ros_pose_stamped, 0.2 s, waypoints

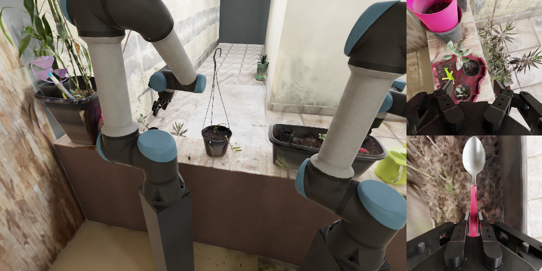R 468 -406 143, 1 9 -100, 99 -15 -1, 14. L 423 533 191, 7 41 -91, 99 -15 0, 75. Camera -499 12 712, 80 25 -55, 29 -96 0
right_pose: {position: {x: 0.4675, y: -0.4056, z: 0.1428}, orientation: {x: -0.758, y: -0.650, z: -0.031, w: 0.032}}
right_gripper: {position: 0.0135}
left_pose: {position: {x: 0.4231, y: 0.5331, z: 0.1914}, orientation: {x: -0.741, y: -0.636, z: -0.164, w: 0.139}}
left_gripper: {position: 0.0747}

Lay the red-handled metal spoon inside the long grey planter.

right_pose: {position: {x: 0.4675, y: -0.4056, z: 0.1368}, orientation: {x: -0.761, y: -0.648, z: -0.032, w: 0.030}}
right_gripper: {position: 0.0000}
left_pose: {position: {x: 0.4233, y: 0.5330, z: 0.1914}, orientation: {x: -0.741, y: -0.636, z: -0.164, w: 0.139}}
left_gripper: {position: 0.0749}
